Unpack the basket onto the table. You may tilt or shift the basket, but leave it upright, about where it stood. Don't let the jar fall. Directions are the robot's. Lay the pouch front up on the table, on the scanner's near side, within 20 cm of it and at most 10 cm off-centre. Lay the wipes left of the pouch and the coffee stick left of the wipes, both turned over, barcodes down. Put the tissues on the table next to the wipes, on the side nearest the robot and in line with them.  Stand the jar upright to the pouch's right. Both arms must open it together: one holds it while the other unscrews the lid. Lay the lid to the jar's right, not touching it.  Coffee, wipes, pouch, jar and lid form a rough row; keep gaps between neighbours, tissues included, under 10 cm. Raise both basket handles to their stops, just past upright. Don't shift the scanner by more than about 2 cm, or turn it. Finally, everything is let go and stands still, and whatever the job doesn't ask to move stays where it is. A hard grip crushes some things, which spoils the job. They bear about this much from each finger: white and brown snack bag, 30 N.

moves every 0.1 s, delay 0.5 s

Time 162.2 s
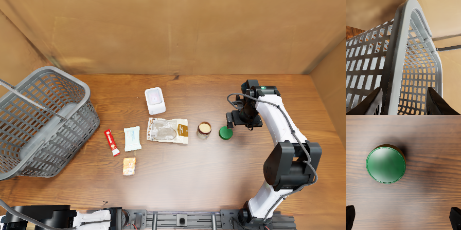C562 R574685331500600499600500502092 L345636271466538586514411544041

L501496498501501503500
L500498498
hold
hold
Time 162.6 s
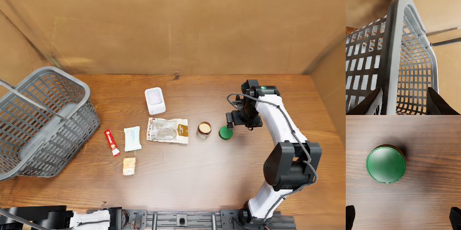C562 R574685331500600499600500502092 L345635272469533589518410540041

hold
L501502501
L501504503
L504510506
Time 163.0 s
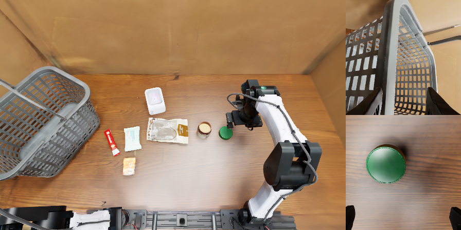C562 R574685331500600499600500502092 L346634271470531590521410538041

L507516508501499497500
L510516509501499496500
L511513510500499495500
L511510511500500495500
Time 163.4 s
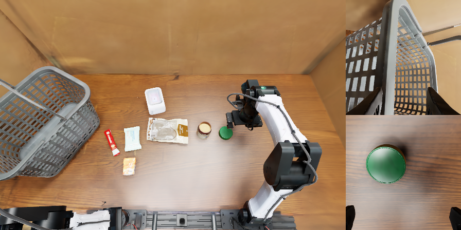C562 R574685331500600499600500502092 L345634271469531590523411538041

L509509510500499496500
L507508507499499496500
L507506506499499495500
L507505505499499496500
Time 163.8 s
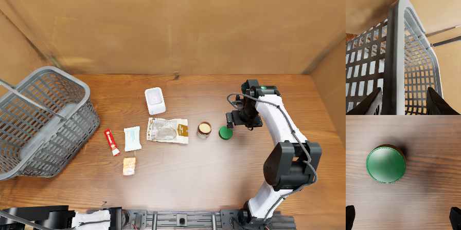C562 R574685331500600499600500502092 L345637272468529590525411538041

L507505505499499496500
L507505505499499496500
L506505505499499496500
L504504504499499497500
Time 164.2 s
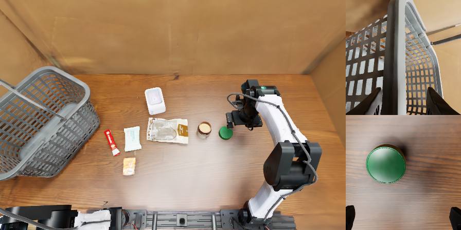C562 R574685331500600499600500502092 L346639273468529590525411537041

L502503502
L501502500
hold
hold
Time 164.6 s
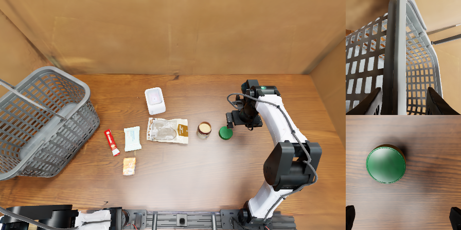C562 R574685331500600499600500502092 L347639274468529590523410537041

hold
hold
L502500503
L503500505
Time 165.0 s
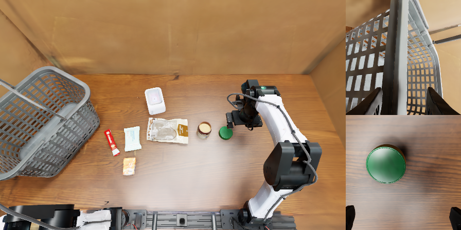C562 R574685331500600499600500502092 L347640274468531590521410538041

L504498509
L504496511
L504491510
L504487510
L506480511
L507473512502503501500
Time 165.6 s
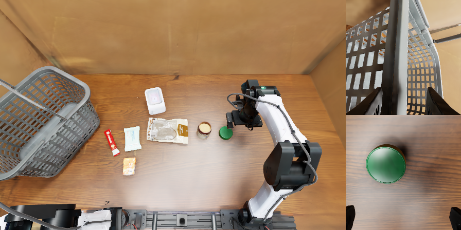C562 R574685331500600499600500502092 L348640275468531590521410538041

L507464513502504502500
L506456513503504504500
L506451514503504506500
L508452514503503504500
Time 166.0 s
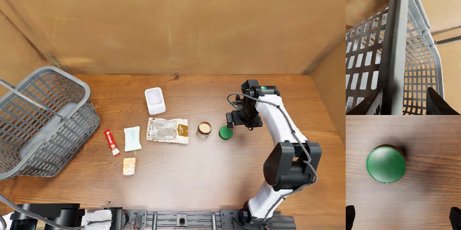C562 R574685331500600499600500502092 L349640277466533588519411541041

L509453516503503503500
L509453517503502503500
L510454517502502503500
L510456517
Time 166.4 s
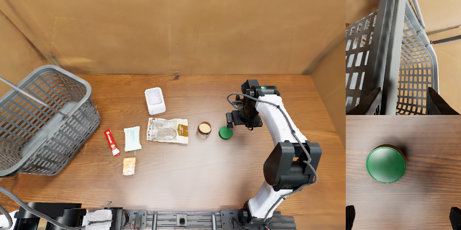C562 R574685331500600499600500501092 L350635279467535588517411542041

L509460517
L508465516
L506472512
L504476509
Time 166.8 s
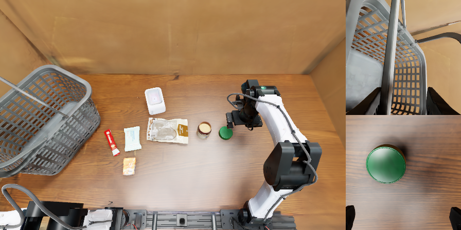C562 R574685331500600499600500501092 L352622284469533589519410540041

L503482497
L503486487
L510495477502500509506
L518501469504502516506
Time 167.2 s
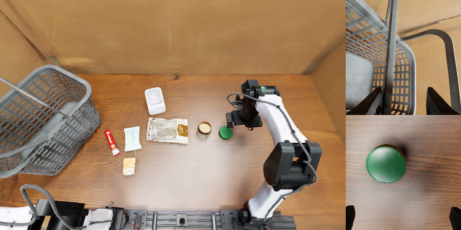C562 R574685331500600499600500501092 L356612290470532590521410539041

L528508477504504521505
L531511489504506523500
L532515502504507522500
L530518507504506520500
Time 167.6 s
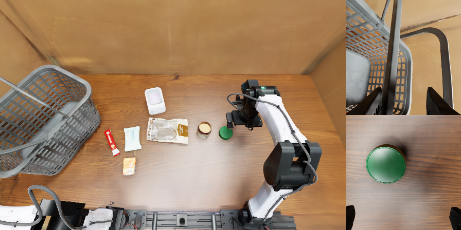C562 R574685331500600499600500501092 L358610289469533589518410539042

L530522509505505518500
L531526509505504516500
L531530509505504513500
L528532507505504512500
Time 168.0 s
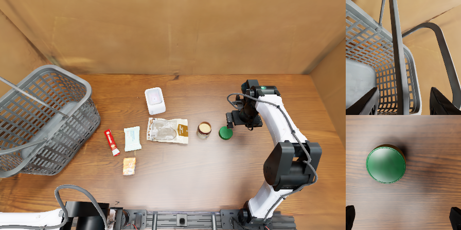C562 R574685331500600499600500501092 L366612283464521591540416536047

L520530508505503510500
L514529509505503508500
L500515514504502503500
L488503518502500497500
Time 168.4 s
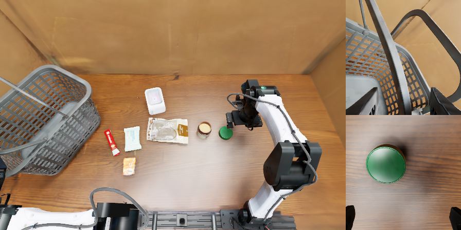C562 R574685331500600499600500501092 L376618285463506593565431530047

L481497515501498496500
L480492510501496499500
L484490504500496501500
L487491501500496501500
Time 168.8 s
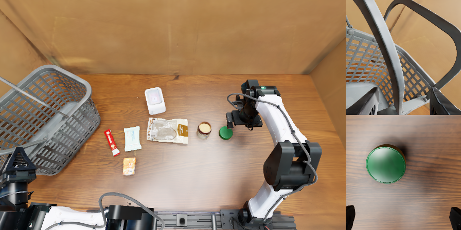C562 R574685331500600499600500501092 L385626288468494595579444523047

L489492500500497501500
L490493500500497502500
L490493500
L491493500
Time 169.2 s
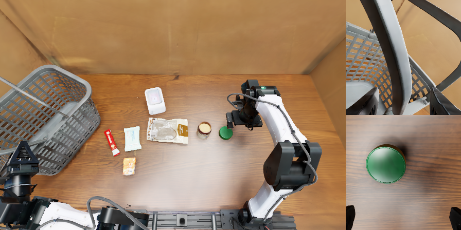C562 R574685331500600499600500501092 L384628293470494595577440521047

L493495500
L495498500
L497499500
hold
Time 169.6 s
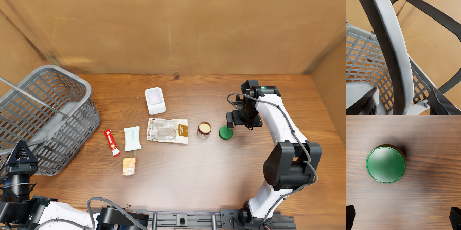C562 R574685331500600499600500501092 L383627293468494595577440522047

hold
hold
L502499500500499501495
L503498500499498502495
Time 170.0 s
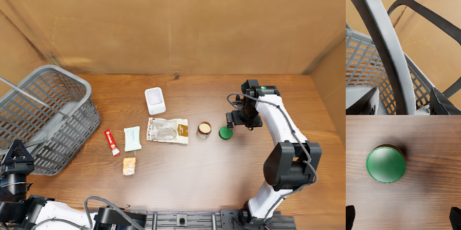C562 R574685331500600499600500501092 L381626293467494594577441523047

L504498500499498502491
L504495499500499503491
L503495499500499503491
L503496499500500502491
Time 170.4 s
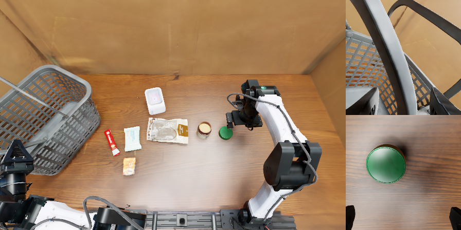C562 R574685331500600499600500501092 L381626293467494594577441523047

L505493503495500505491
L507491506490500508491
L509485511484500516491
L510482513479500523491
